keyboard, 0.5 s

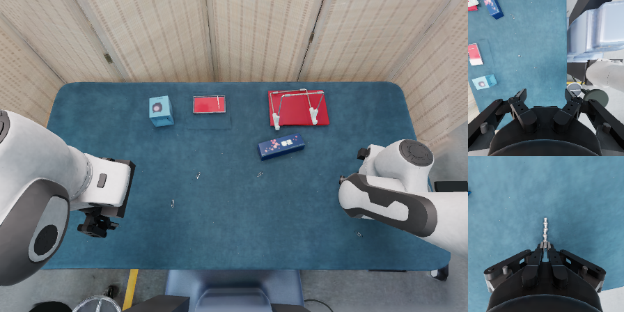R 380 822 212, 0 100 0, 95 0 -32, 7. L -251 545 115, 1 100 1, -8 1 -100, 85. Camera 866, 0 92 38, 100 0 0

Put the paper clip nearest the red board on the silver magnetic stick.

R> f4 x7
